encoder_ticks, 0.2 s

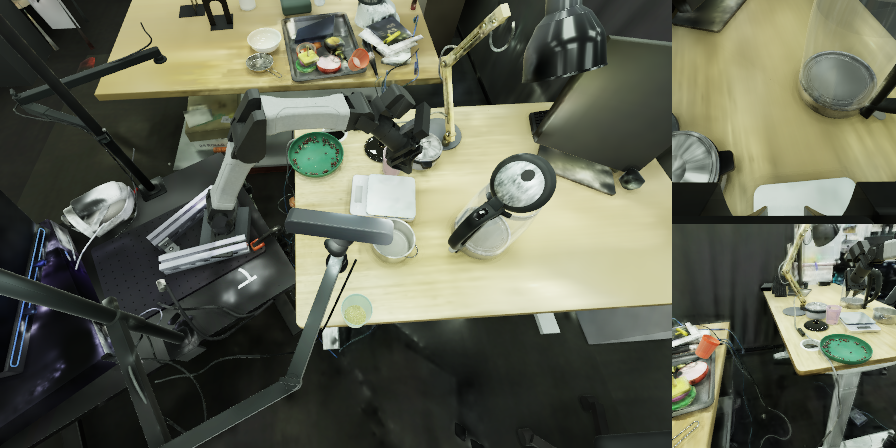R joints 13 122 109 -31 21 18, 551 78 129, 74 -20 -64, -25 -97 1, 31. Camera 318 -453 831, 3 46 -89, 100 -6 0
2196,3432,3293,1693,2288,2253,31

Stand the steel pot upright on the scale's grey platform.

2157,3381,3265,1634,2352,2342,31
